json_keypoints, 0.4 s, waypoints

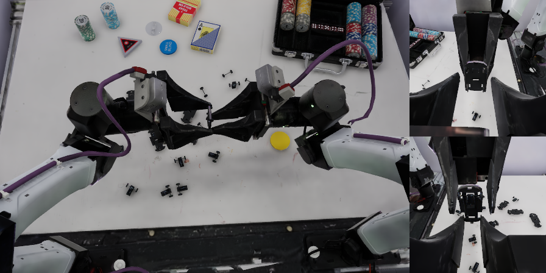R 243 -8 210, -2 99 11, 100 2 -1, 27. L 244 10 234, 2 -100 6, -100 -2 1, 47. Camera -24 28 803, 37 -2 -93, -7 -100 0
{"right": {"points": [245.2, -127.5, 196.2, 219.6, -8.7, 210.0, 266.2, -7.8, 209.7]}, "left": {"points": [241.5, 130.1, 226.6, 210.3, 9.7, 234.3, 277.6, 11.0, 233.4]}}

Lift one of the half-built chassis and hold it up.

{"right": {"points": [244.4, -126.8, 196.5, 224.0, -8.1, 210.4, 259.7, -7.3, 210.3]}, "left": {"points": [241.1, 129.9, 226.6, 233.6, 9.9, 234.0, 253.6, 10.3, 233.8]}}
